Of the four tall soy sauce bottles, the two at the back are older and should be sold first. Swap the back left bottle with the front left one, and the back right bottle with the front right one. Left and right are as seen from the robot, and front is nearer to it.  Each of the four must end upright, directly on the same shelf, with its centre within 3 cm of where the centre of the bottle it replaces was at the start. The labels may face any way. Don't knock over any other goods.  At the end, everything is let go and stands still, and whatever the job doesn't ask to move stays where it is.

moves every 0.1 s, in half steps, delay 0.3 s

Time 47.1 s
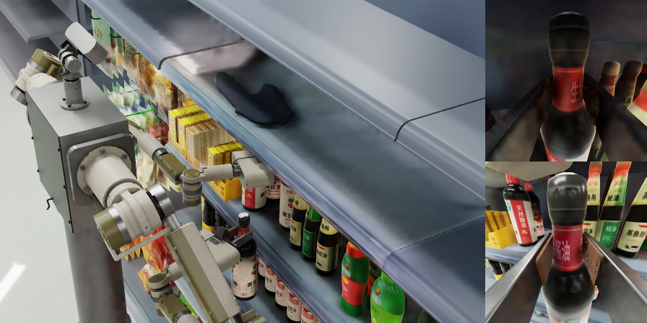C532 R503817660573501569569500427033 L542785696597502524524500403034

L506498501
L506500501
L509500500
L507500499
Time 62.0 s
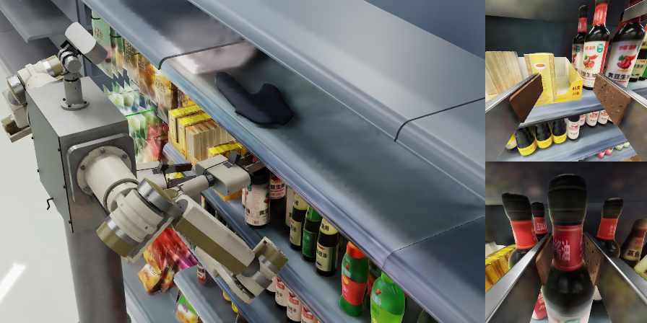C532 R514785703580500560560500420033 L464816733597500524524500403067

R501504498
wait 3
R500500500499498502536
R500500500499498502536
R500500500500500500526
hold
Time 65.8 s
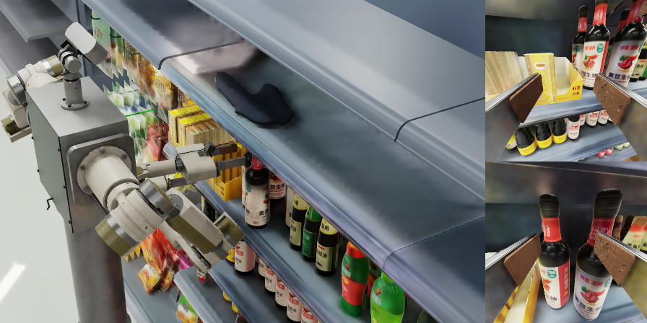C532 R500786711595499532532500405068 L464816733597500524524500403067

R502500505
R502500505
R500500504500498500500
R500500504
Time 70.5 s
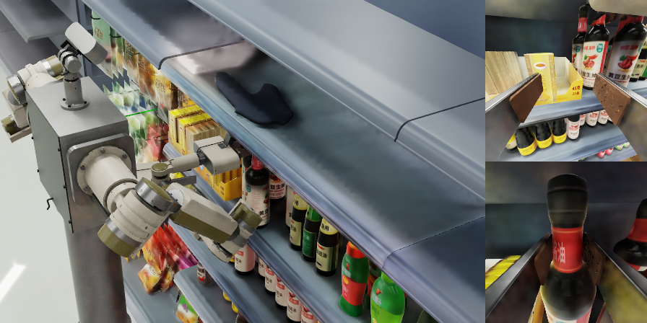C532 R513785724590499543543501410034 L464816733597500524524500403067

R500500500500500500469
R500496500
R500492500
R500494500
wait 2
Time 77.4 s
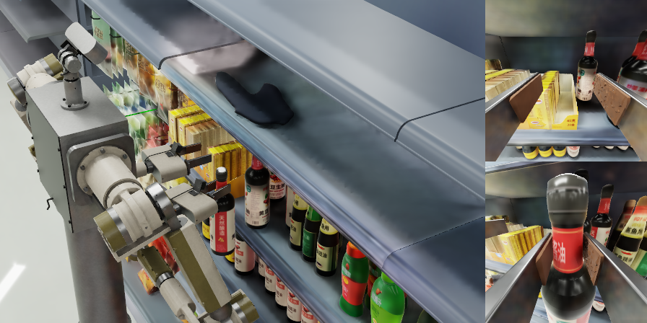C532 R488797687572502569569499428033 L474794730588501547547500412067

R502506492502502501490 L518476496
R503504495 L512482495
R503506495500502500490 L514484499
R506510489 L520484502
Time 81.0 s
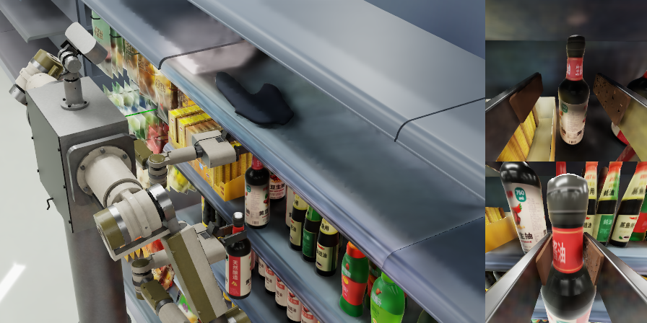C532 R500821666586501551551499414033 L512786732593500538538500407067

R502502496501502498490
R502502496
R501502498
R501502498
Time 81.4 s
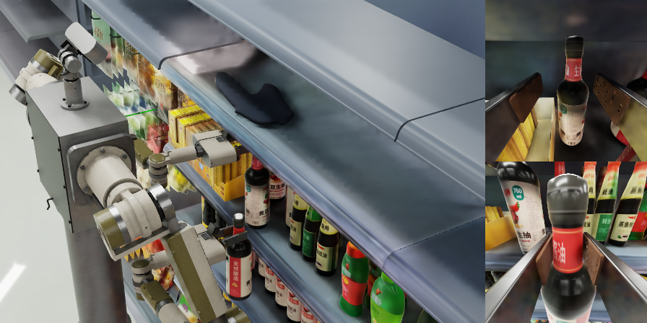C532 R501822665587501550550499413033 L512786732593500538538500407067

hold
R501502498
R502502496502502501490
hold
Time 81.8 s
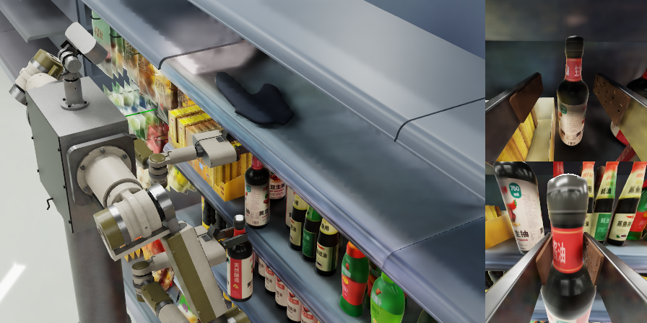C532 R501822665587501550550499413033 L512786732593500538538500407067

R498500499
R499502497
hold
R501500498
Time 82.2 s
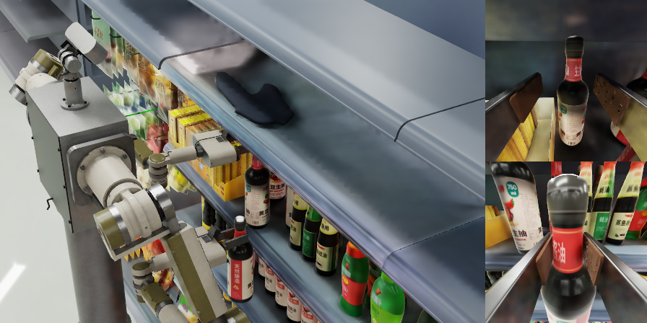C532 R501823664587501549549499413033 L512786732593500538538500407067

R501500498
R501502498502502501490
R501502498
R501502498
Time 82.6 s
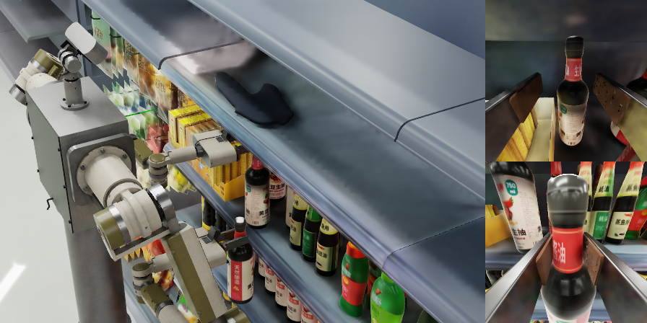C532 R501823663587501549549499413033 L512786732593500538538500407067

hold
hold
hold
hold
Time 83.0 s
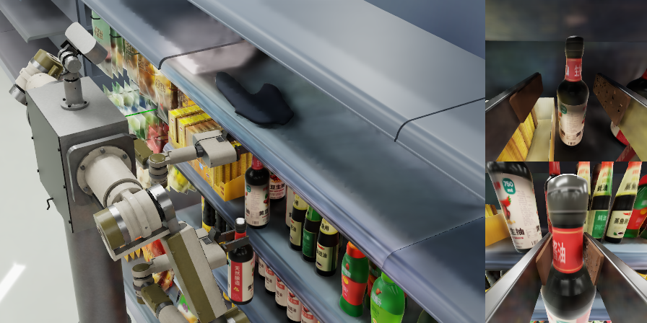C532 R502824663588501548548499412033 L512786732593500538538500407067

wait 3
L512500502500504500500
L523500503500508500500
L527498508500506500500
L527498508500506500500
L527498505500508500500
L515500506
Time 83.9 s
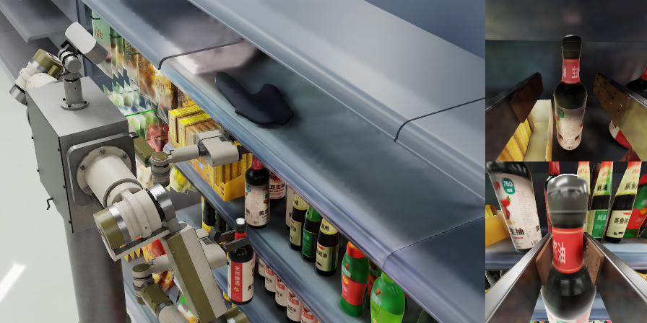C532 R502824663588501548548500412033 L516785732594500534534500406067

L513500505
L519500503500502500500
L519498506
L518498505500502500500
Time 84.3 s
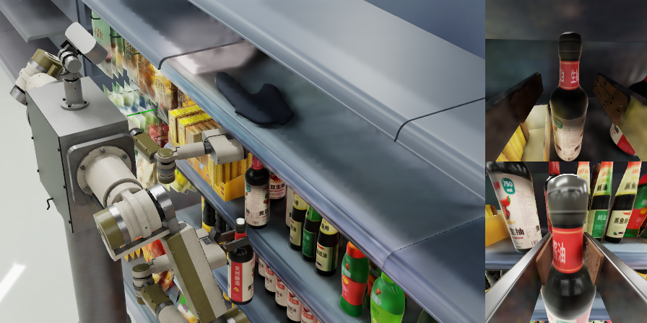C532 R502824663588501548548500412033 L520786734595500531531500405067

L516500504500504500500
L514500503
L513500505
L512500502500502500500
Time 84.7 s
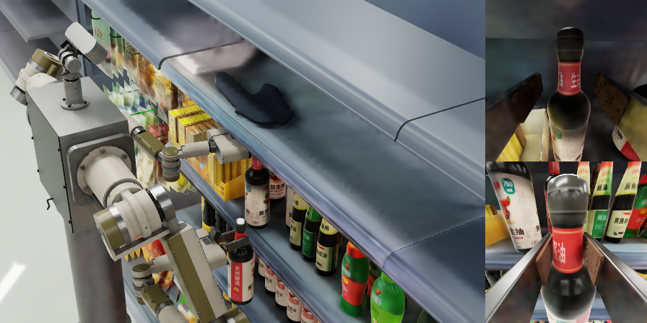C532 R502824663588501548548500412033 L524785734596500528528500404067

L511500501
L508500502
L508500502
L508498502
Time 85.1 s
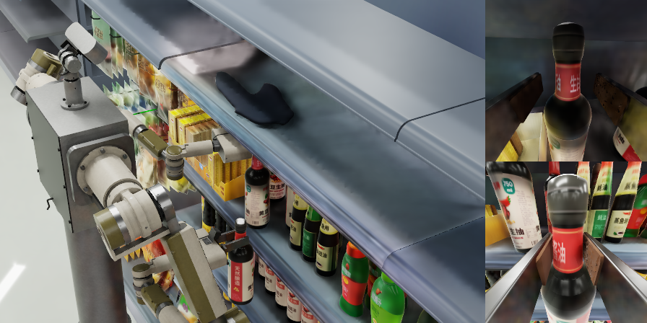C532 R502824663588501548548500412033 L527786735596500527527500404067

L506498501
L506500501
L506500501
L505500503
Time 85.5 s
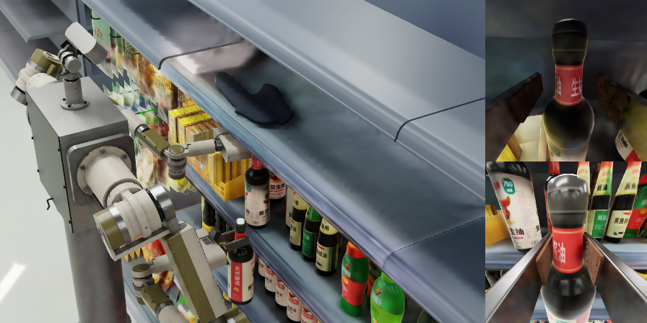C532 R502824663588501548548500412033 L528785735596500527527500404067

L504500502
L504500500
L504500500
L502500501500502500460
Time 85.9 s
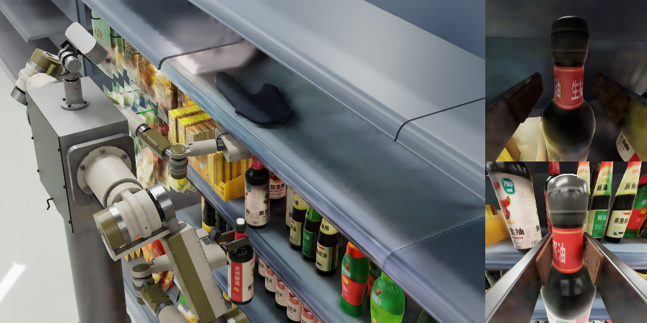C532 R502824663588501548548500412033 L529785736596500527527500404067

L500500500500502500460
L500500500500500500460
L500500500500500500465
L500500500500500500467
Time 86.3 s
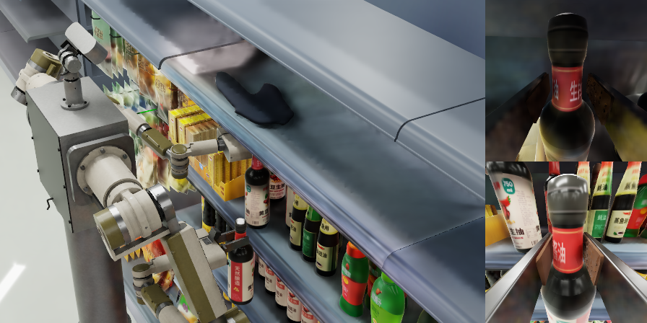C532 R502824663588501548548500412033 L530786735596500526526500404035

L500500500500500500467
L500500500500500500467
L500494500
L500486500
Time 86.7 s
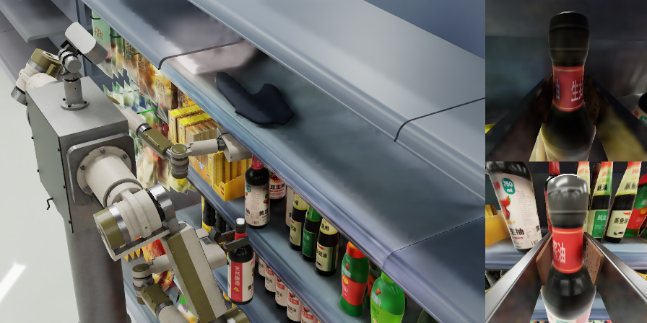C532 R502824663588501548548500412033 L530786735596500526526500404034

L500490500
L500496500
hold
hold
hold
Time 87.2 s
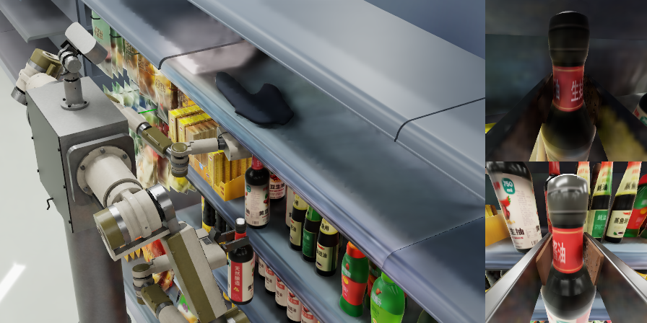C532 R502824663588501548548500412033 L530786736596502527527499404034

hold
L499494497
L497492494
L488494489500502500490
L478498486500504500490
L474500486500506500490
L475500487
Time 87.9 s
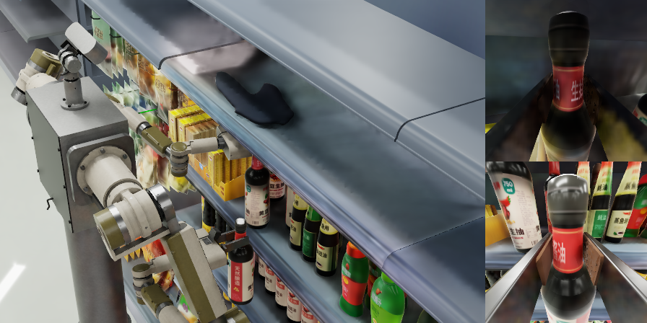C532 R502824663588501548548500412033 L529785735597502526526499403034

L474500488500504500490
L486500492
L486500492
L479500489
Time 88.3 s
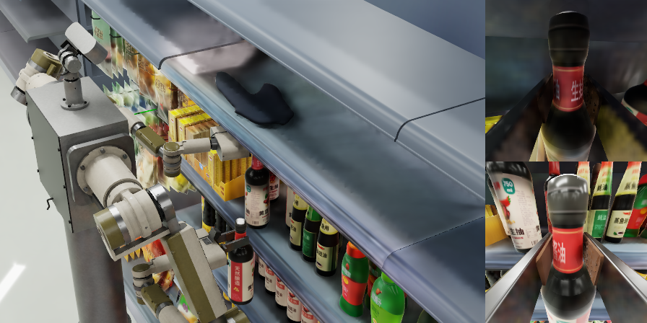C532 R502824663588501548548500412033 L524785732597502523523499403034

L475502484
L474502486
L474502486
L476500485500496500490
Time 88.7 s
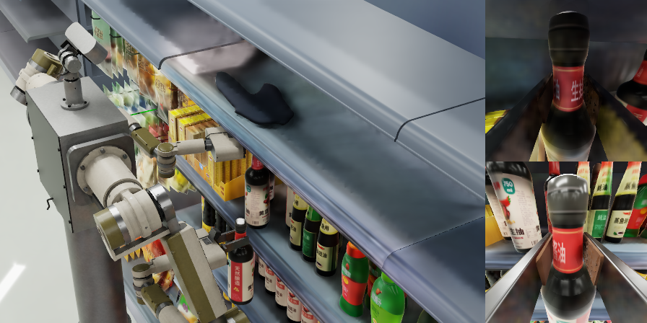C532 R502824663588501548548500412033 L520785730597502523523499403034

L476500485
L476500482500496500490
L475500484
L476500482500498500490
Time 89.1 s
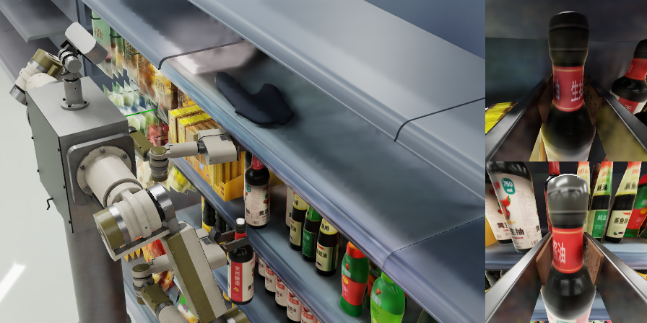C532 R502824663588501548548500412033 L514785727597502524524500403034

L485500490
L485500490500498500490
L479498489500494500490
L474500486
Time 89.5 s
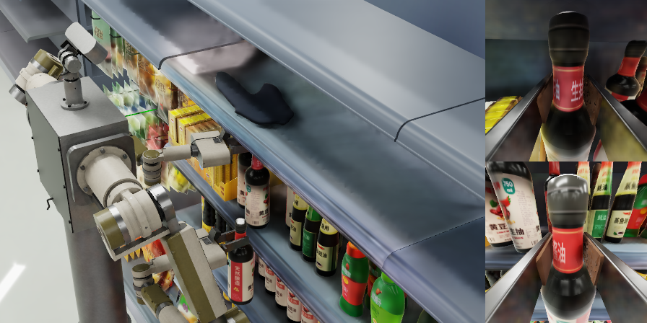C532 R502824663588501548548500412033 L510785725596502526526499404034

L475500484500496500490
L475500487500494500490
L475500484
L475500484498496499490
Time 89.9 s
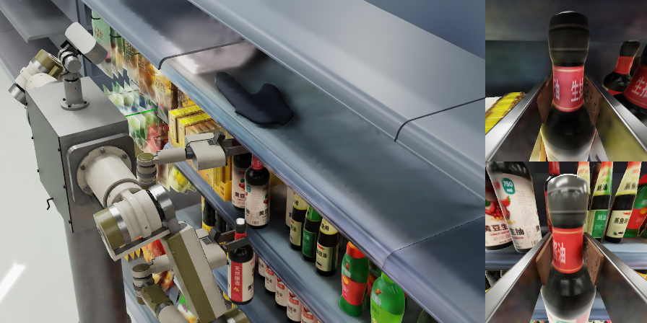C532 R502824663588501548548500412033 L505785723595502530530500405034

L474500486
L474500486500496500490
L474500488500494500490
L485500490
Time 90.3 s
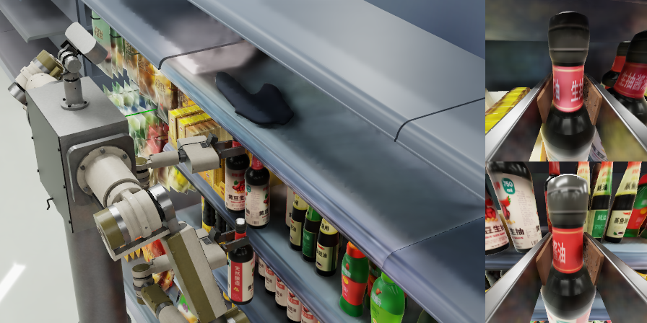C532 R502824663588501548548500412033 L500785720594502533533500406034

L484500491
L476500494500496500490
L473502492
L473502490500496500490
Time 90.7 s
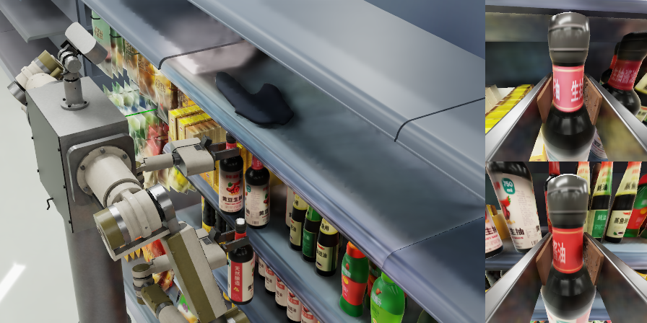C532 R502824663588501548548500412033 L495785718593502536536500407034

L473500492
L471500491500498500490
L472500494500496500490
L472500494
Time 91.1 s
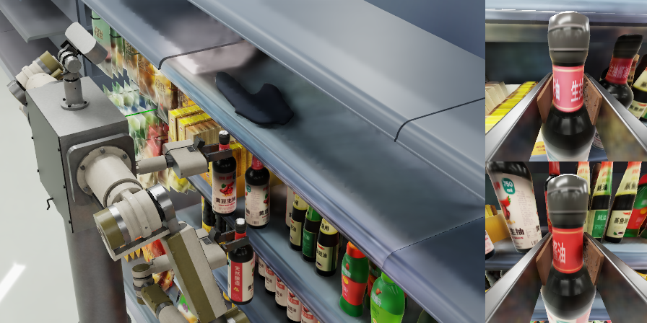C532 R502824663588501548548500412033 L490785717592502539539500408034

L472500494498498499490
L472500496
L484500496
L483500498500498500490
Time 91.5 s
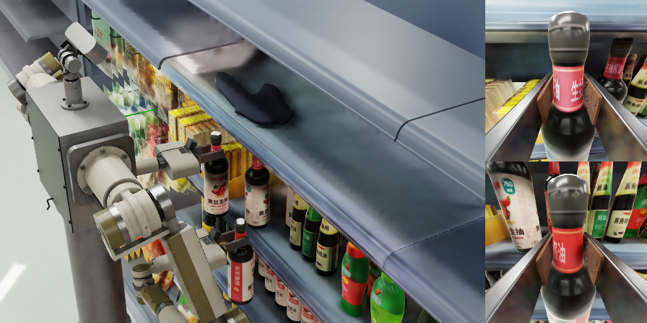C532 R502824663588501548548500412033 L484785716591502541541500409034

L478502499
L478510499
L479518500500498500490
L483516502
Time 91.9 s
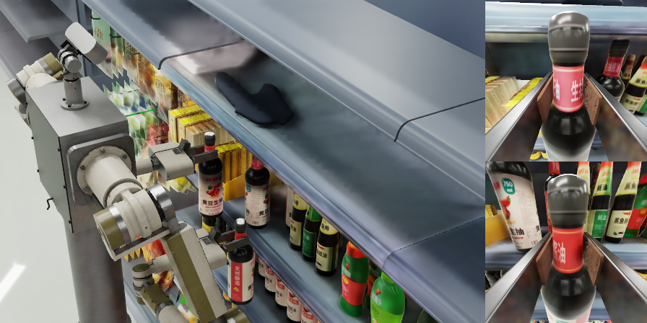C532 R502824663588501548548500412033 L479786715591502542542500409034

L485518503
L486522504
L485524506
R498496504 L487524507
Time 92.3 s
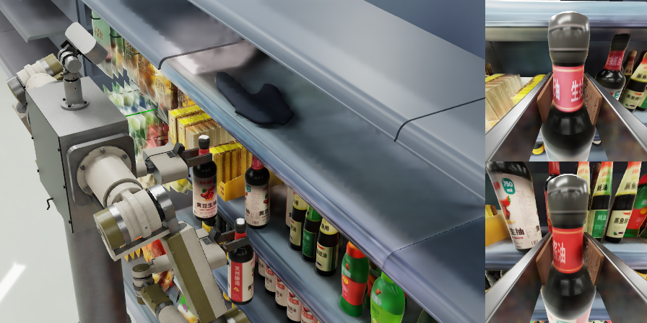C532 R502824663588501548548500412033 L476789716590502543543500410034

R497494505 L489524508
R496492507500498500490 L491526509
R496492507 L492524507
R494486511500496500490 L494516503502502501490
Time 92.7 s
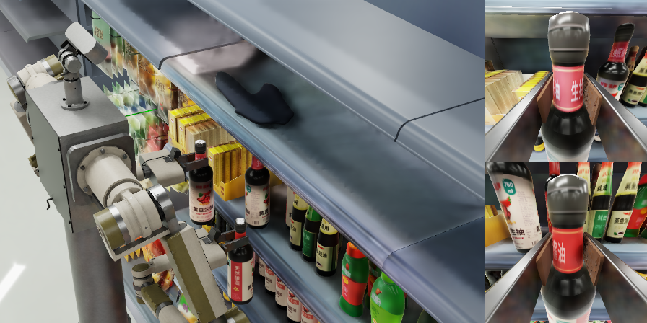C532 R501823664588501548548500412033 L473794717590502543543500410034

R491480516 L496510503
R491478516500494500490 L497510505
R490480518500494500490 L498508504
R491478516500494500490 L496508503
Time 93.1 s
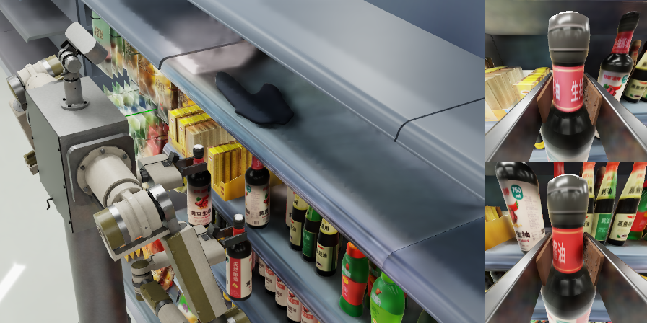C532 R500820666586501550550500414033 L472798718591502542542501409034

R494486511 L497504501
R494486511 L499504502500502500490
R491482516500496500490 L499506502
R490478519500494500490 L498506504
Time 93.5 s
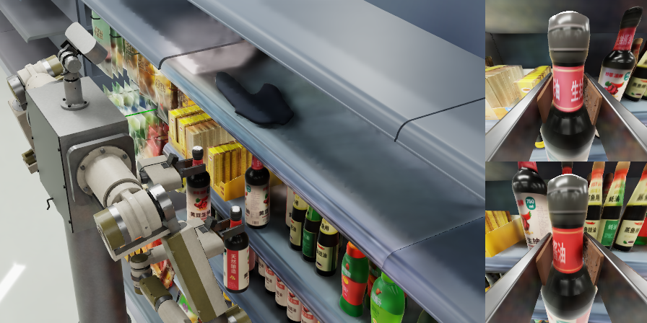C532 R498816669584501554554500416033 L471799719591502542542501409034

R491478516500494500490 L497506501
R490478518 L497506501
R490478518500494500490 L499506502
R493486512 L499504502
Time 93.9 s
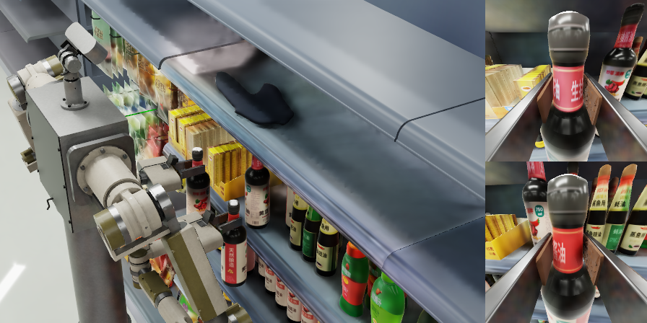C532 R496813672582501557557499418033 L471801719591502542542501409034

R494486511500496500490 L499504502500502500490
R491482516 L499506502
R490478518502496501490 L496506503
R490478518502494501490 L497506501
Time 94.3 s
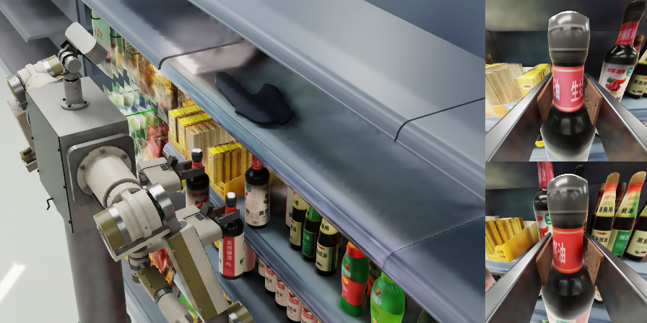C532 R495809675580502559559499420033 L471802720591502541541501409034

R490478518500494500490 L499506502
R490478518500494500490 L499506502
R493484512 L499504502500502500490
R493484512501498498490 L499504502
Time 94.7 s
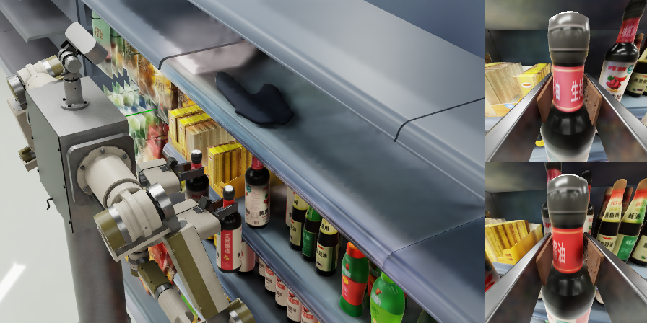C532 R493805679578502562562500422033 L470803720591502541541501409034

R491480516500496500490 L498506504
R490478518500494500490 L497506501
R490478518 L497506501
R492478519500496500490 L499506502498502499490
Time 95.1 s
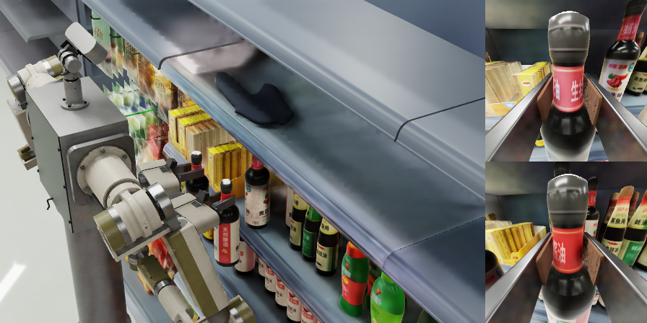C532 R491801682577501564564500423033 L470805721592502540540501408034

R491478520500494500490 L499506502
R493484512 L499504502
R493484512 L499506502
R492482519500496500490 L499508502
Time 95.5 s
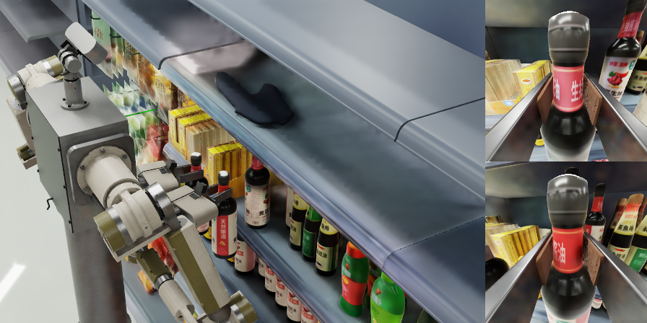C532 R489797686574501567567500426033 L470806721592502539539500408034

R493478521 L498508504503502499490
R494478519502496501490 L496508503
R493478521 L496508503
R494482519500496500490 L499508502
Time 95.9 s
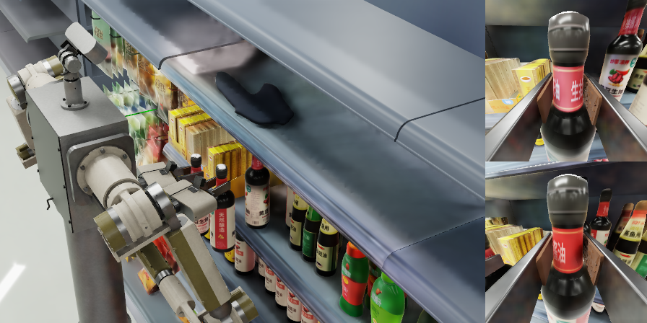C532 R488794689573501569569500427033 L470808721592502538538500408034

R496482520 L498512504498502499490
R499482522 L497516505500504500490
R498480524 L496518507
R498482524 L496518507500502500490
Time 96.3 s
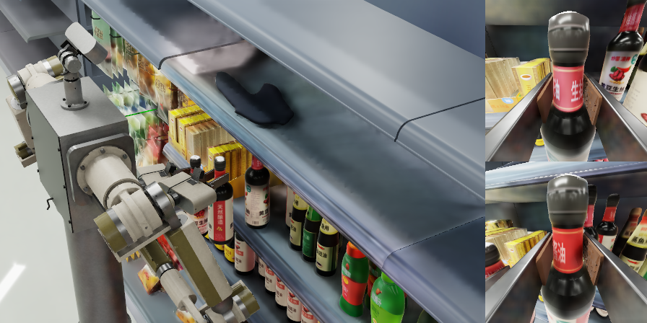C532 R487790693571502570570500429033 L469810722593502538538500407034

R498482524 L497518505
R502486522 L496518507500504500490
R505490521500502500490 L496518507
R508494523500506500490 L495522509500504500490
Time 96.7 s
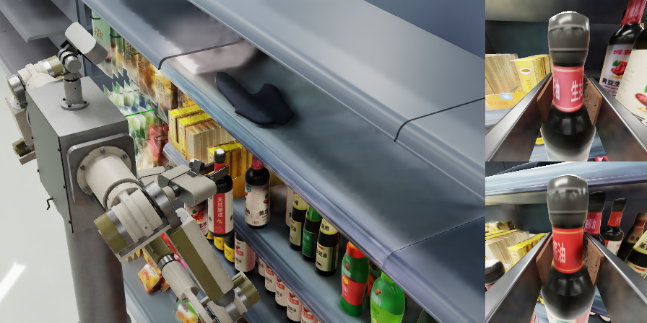C532 R487787698571502570570500429033 L469814723593502536536500407034

R509496525501506498490 L496524507
R510498528501506498490 L495526509500504500490
R511498526500508500490 L495526509
R511496526500508500490 L494526511502504501490
